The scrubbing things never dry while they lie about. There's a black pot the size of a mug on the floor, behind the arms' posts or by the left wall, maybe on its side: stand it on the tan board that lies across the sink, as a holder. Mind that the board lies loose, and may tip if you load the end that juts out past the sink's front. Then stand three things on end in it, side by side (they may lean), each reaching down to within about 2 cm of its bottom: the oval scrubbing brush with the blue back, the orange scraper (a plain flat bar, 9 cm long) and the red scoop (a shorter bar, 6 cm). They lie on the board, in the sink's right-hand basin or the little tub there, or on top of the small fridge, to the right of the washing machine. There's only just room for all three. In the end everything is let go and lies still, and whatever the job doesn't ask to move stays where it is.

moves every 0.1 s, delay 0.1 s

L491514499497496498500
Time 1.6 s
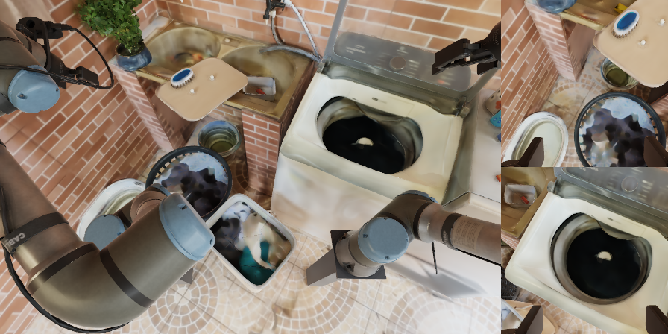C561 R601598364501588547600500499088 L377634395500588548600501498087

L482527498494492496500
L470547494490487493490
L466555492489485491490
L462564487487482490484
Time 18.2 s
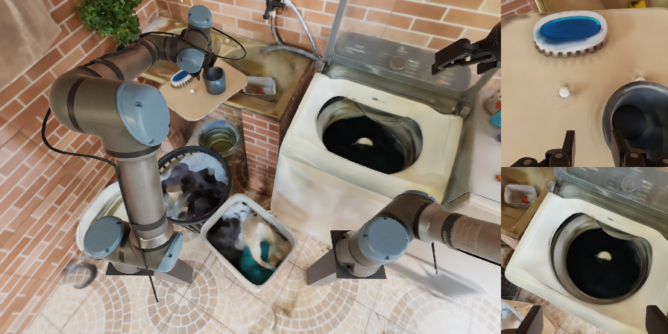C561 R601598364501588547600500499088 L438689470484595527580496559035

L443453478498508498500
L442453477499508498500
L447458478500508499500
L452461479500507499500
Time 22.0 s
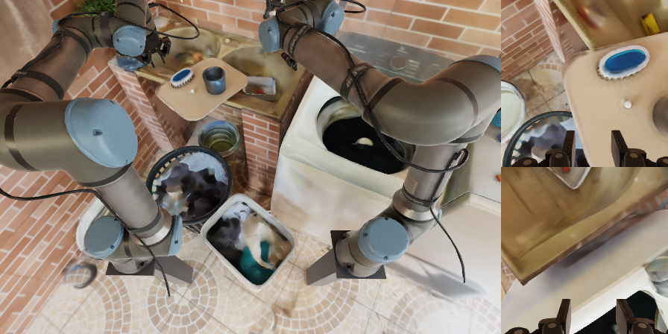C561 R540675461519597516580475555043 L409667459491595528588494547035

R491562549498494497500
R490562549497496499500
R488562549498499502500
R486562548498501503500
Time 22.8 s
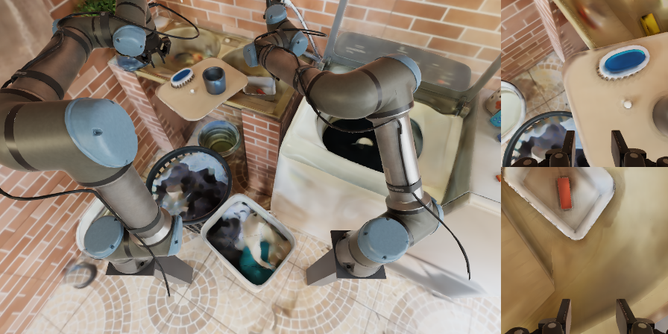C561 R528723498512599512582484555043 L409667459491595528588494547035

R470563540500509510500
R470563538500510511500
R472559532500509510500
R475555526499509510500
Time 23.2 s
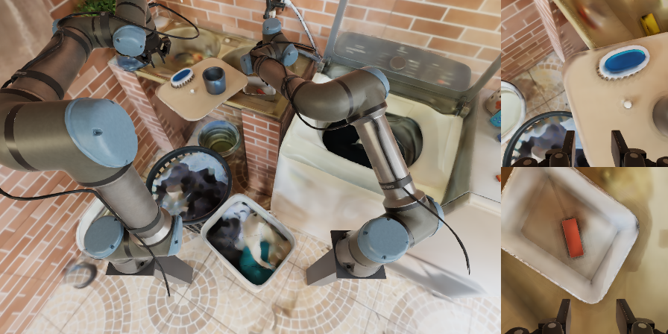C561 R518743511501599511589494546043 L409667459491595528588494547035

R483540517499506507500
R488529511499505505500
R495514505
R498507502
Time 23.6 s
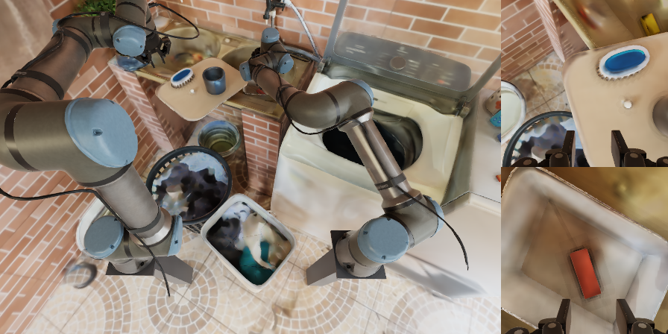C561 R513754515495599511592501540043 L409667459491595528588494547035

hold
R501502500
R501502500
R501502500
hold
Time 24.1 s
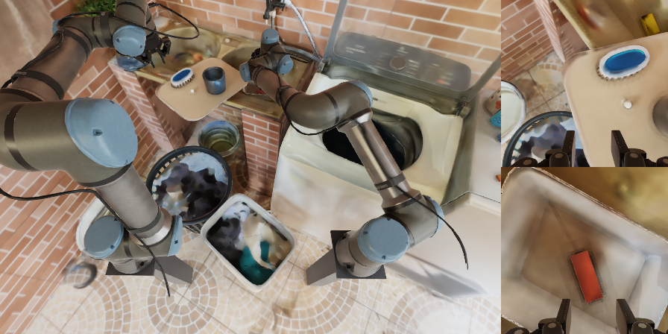C561 R513754516495599511592501540043 L409667459491595528588494547035

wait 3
R500506500500499500500
R500512501500498500500
R499519501500497500500
R499523502500497500500
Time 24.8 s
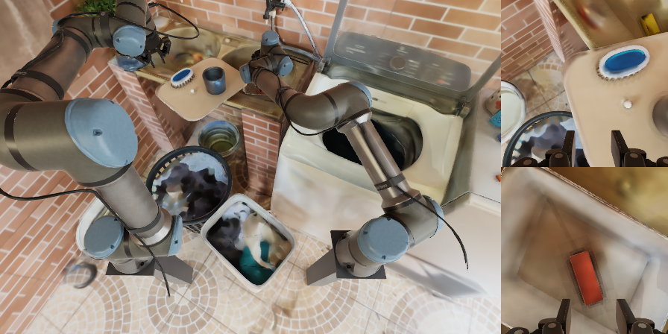C561 R513758516495599510591501542043 L409667459491595528588494547035

R499522502500497500500
R499520502
R499515501
R499512501
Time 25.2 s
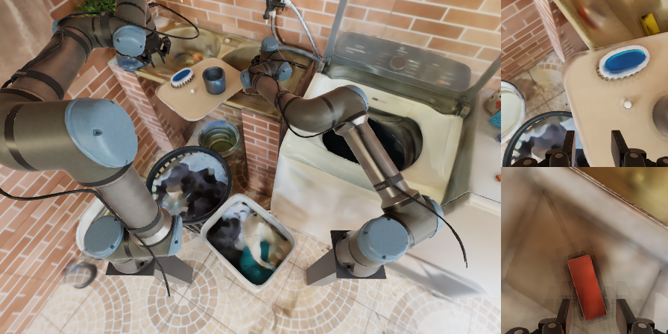C561 R512766516494599510590501544043 L409667459491595528588494547035

R499507501
R499504501
R499501501501499500460
R500500500500499500460
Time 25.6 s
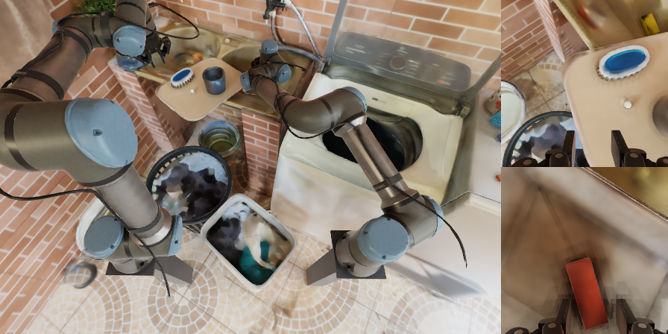C561 R512768517494599511590501544042 L409667459491595528588494547035

R500500500500499500460
R499498500500500500473
R500500500500500500478
R500500499500500500478
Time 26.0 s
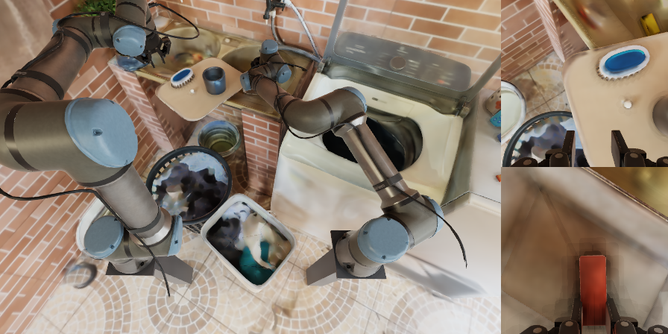C561 R512768517494599511590500544022 L409667459491595528588494547035

R500499500500500500478
hold
hold
hold
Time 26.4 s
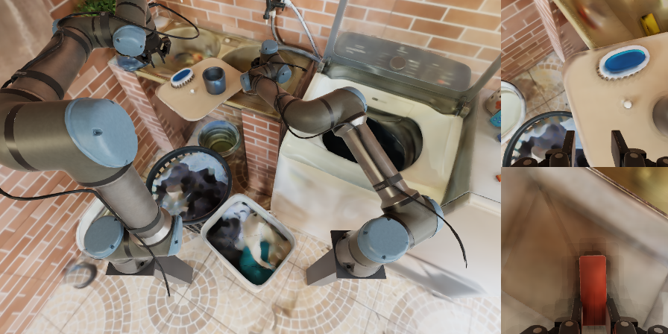C561 R512768517494599511590501545022 L409667459491595528588494547035

hold
R500493500
R500486500
R499473500
R499467501
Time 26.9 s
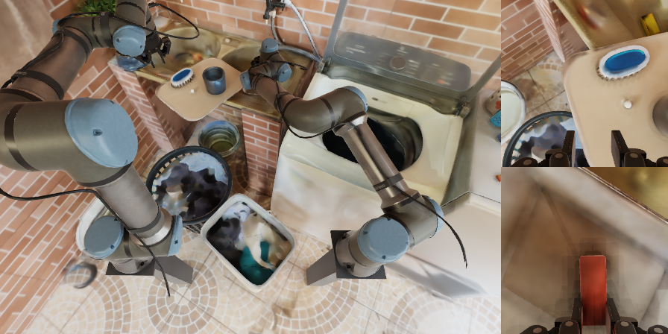C561 R512764517494599510590501545022 L409667459491595528588494547036

R499459501501498500490
R500455501501497500490
R500450501504490499490
R500451502505485498490
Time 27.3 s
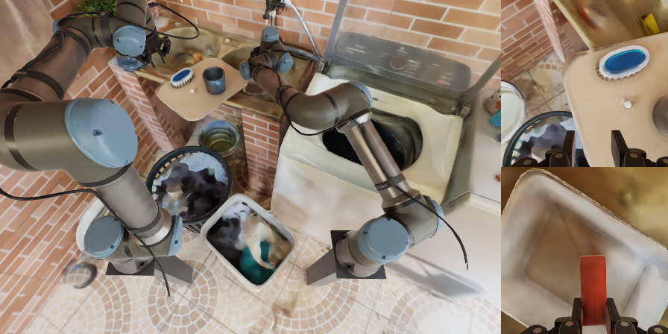C561 R512746517494599512586499551022 L409667459491595528588494547036

R499451503509476497490
R499453502510471496490
R496455500511467494490
R494457498511466493490
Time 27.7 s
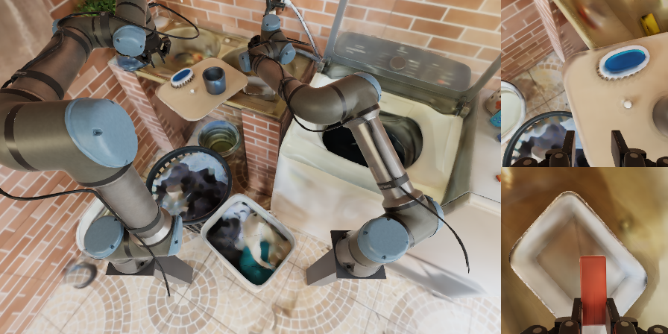C561 R512730517494597522561486578022 L409667459491595528588494547036

R489461496512466492490
R486463494512465492490
R481465492512466491490
R479466491512466490490
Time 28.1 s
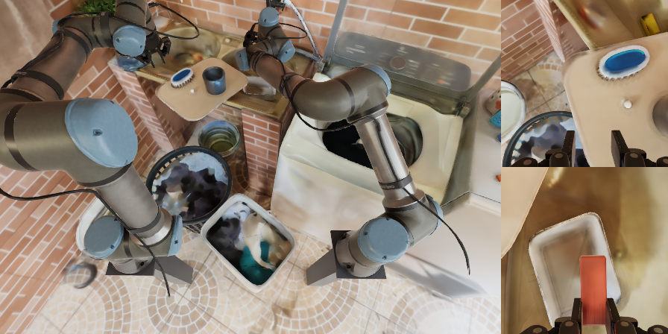C561 R506717515492594533520469593022 L409667459491595528588494547036

R476467490514467490490
R474468489514467490490
R472468488515468490490
R471467488515468489490
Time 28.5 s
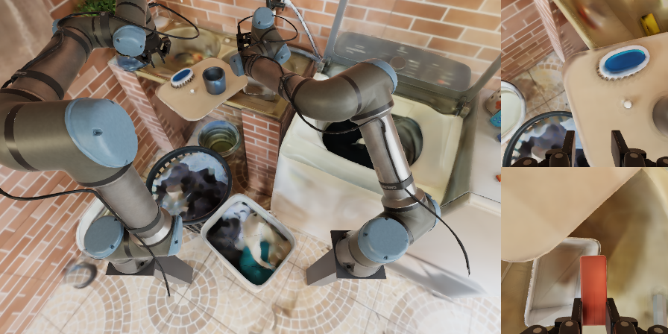C561 R498707512488589544481454587022 L409667459491595528588494547036

R470467488517469488490
R470466488518469488490
R471467487519470487490
R472467486519471487490
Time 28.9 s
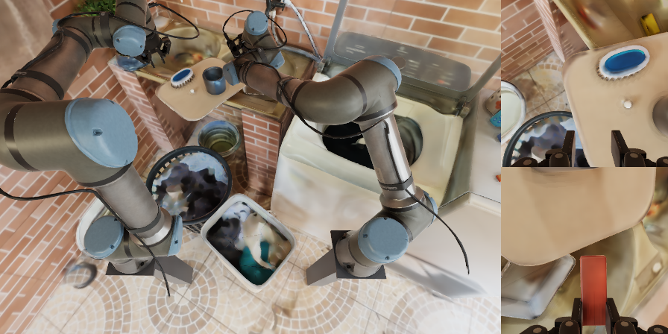C561 R487695508481580557443444560022 L409667459491595528588494547036

R472470485520473486490
R472471485521474485490
R472476482522474484490
R472479480523475484490
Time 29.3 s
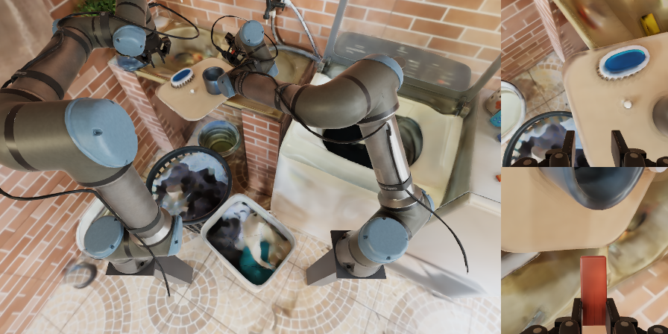C561 R475684502473566570416449515022 L409667459491595528588494547036

R472486477523476483490
R472490475523477482490
R472497471523479481490
R472501468523479481490
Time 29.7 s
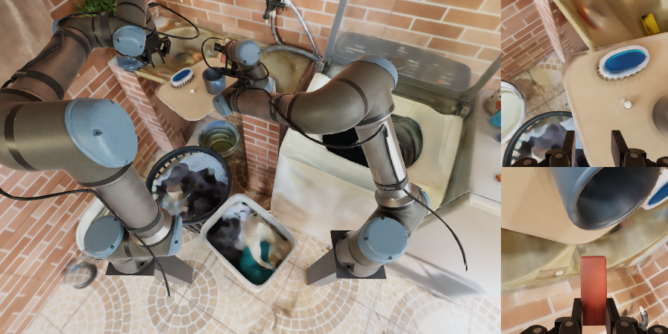C561 R466681494465553577407467481022 L409667459491595528588494547036

R475505468522482482490
R479510469519484483490
R485509477514490487490
R490507483510493491490
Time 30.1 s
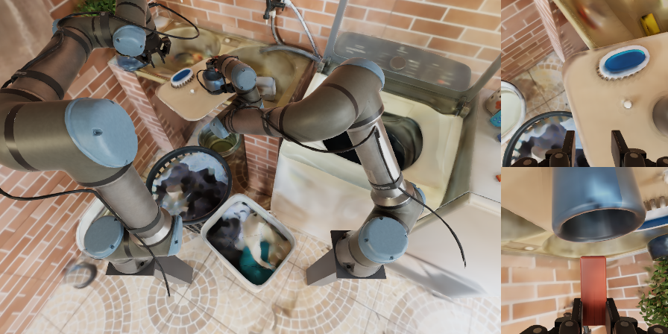C561 R458683483459541581410496457022 L409667459491595528588494547036

R496504492504497496490
R499503496
hold
hold
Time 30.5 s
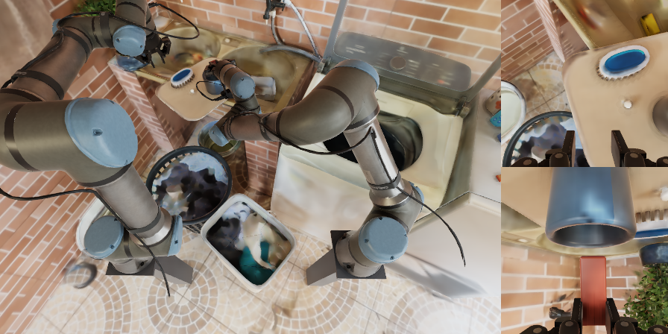C561 R457684481458540582411500454022 L409667459491595528588494547036

hold
R497501506
R494502512
R490505520
R489508522500500501490
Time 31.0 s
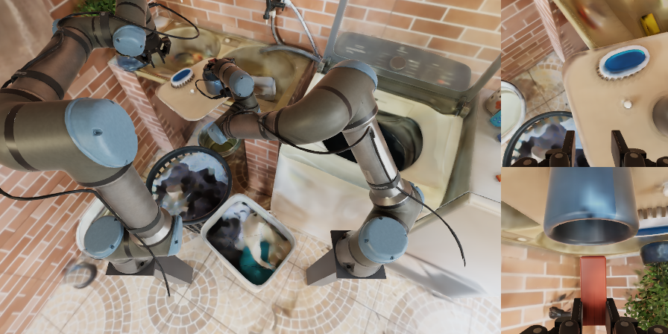C561 R455684484458539582411500454022 L409667459491595528588494547036

R489510522
R490512519
R493517514499501500490
R495522510
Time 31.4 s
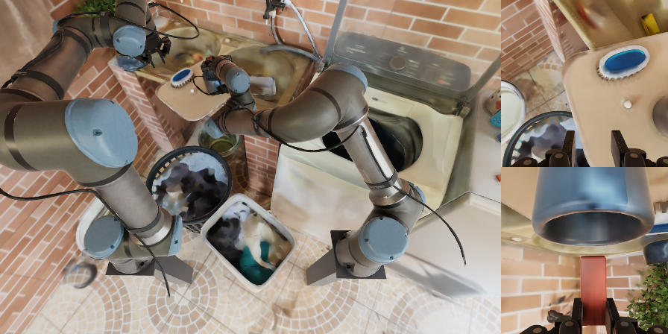C561 R451688492458539582411499455022 L409667459491595528588494547036

R498526505
R499526503
R499525501
R499524501
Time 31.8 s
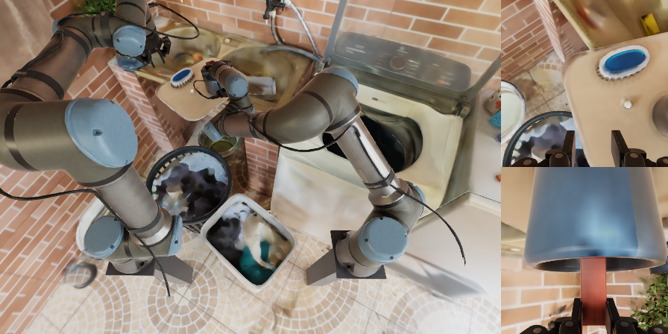C561 R451698493458539582411499455022 L409667459491595528588494547036

R499519501
R500515500
R500509500
R500506500
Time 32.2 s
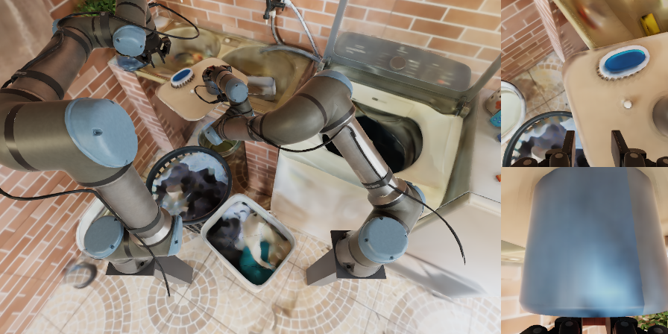C561 R451702493458539582411499455022 L409667459491595528588494547036

R500505500
R500503500
R500502500
R500502500
R500502500
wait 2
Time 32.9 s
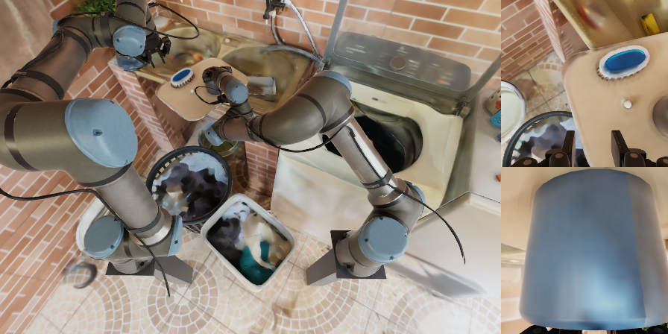C561 R451703493458539582411499455022 L409667459491595528588494547036

hold
hold
R500500500500500500514
R500500500500500500510
R500500500500500500510
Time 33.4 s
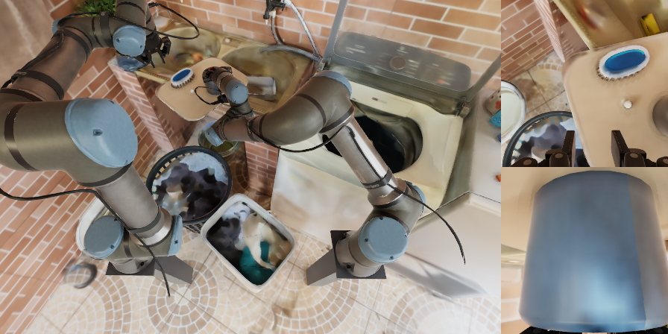C561 R451703493458540582411499455027 L409667459491595528588494547036

R500500500500500500505
R502496496
R504492492
R509484485
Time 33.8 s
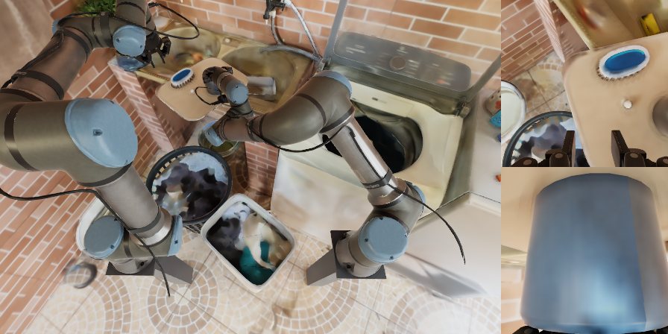C561 R452703492459540582411499455032 L409667459491595528588494547036

R512477481
R524471476499500499500
R533467473498500498500
R546465471497500496500
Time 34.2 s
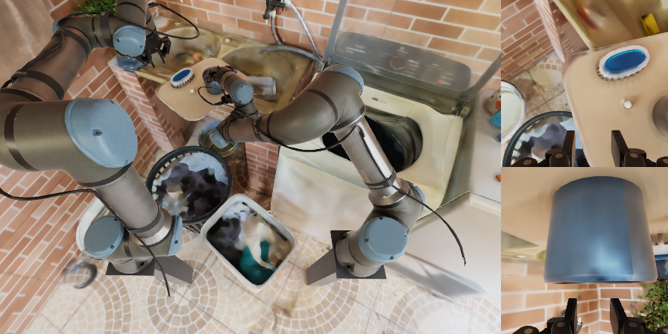C561 R461693482459542581411500455032 L409667459491595528588494547036

R553466470497500496500
R560469470497500497500
R562472469498499499500
R564475470
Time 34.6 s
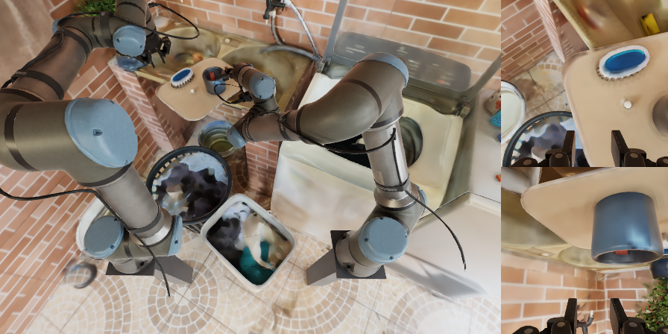C561 R480684472461547579411501455032 L409667459491595528588494547036

R565476469500499501500
R565478469
R566479468500499502500
R565480468501499502500
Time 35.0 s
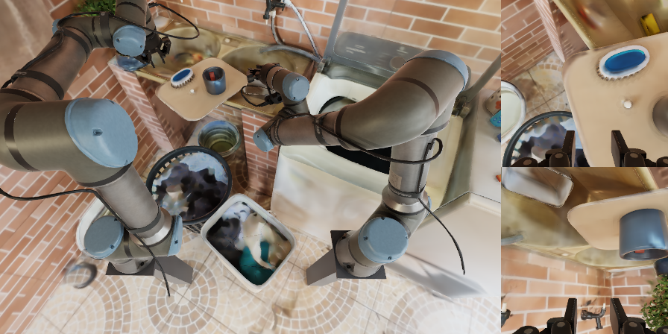C561 R507675459459546579411500454032 L409667459491595528588494547036

R566481468502499503500
R564481468503500503500
R564481468503501503500
R557483469503501502500
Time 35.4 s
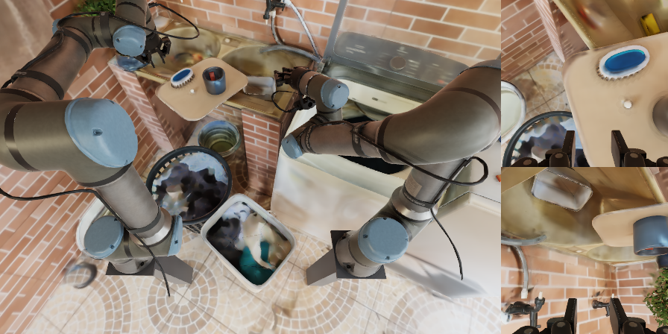C561 R528670449458543580411498454032 L409667459491595528588494547036

R551484471503501502500
R536488479
R525491485502501501500
R511496493
